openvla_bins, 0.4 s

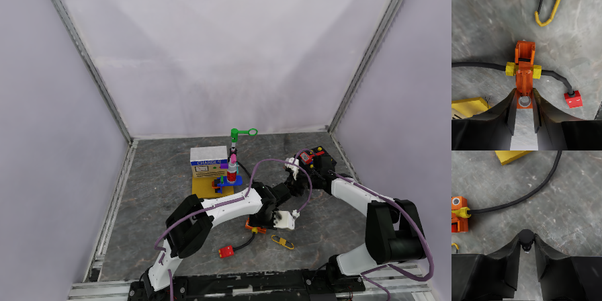R 246 158 902, -77 12 63, 39 -69 61, 20. L 119 286 843, 17 62 77, -20 79 -58, 24. Camera 893, -2 -66 -76

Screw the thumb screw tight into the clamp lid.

128 128 128 128 128 128 0 129 128 128 126 128 129 0
